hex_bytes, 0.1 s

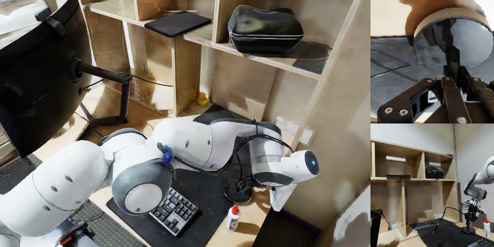R 215 820 543, -38 85 37, -69 0 -72, 16. Camera 886, 0 68 74, 100 0 0

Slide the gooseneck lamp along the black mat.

7E47EB7D18507FF87DFED
